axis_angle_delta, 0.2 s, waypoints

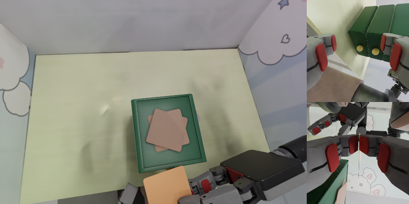R 141 14 260, -24 97 -6, -9 4 100, 9. L 139 136 91, 75 -50 -44, 36 -24 90, 106. Camera 285 102 629, 26 -14 -95, -11 -99 12

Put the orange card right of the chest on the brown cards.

right position: 0.5 0.3 1.5; rotation: -0.43 0.86 0.27 9.3; gripper: 0.9
left position: -0.3 -0.1 -0.2; rotation: -0.09 0.98 -0.15 0.5; gripper: 10.6
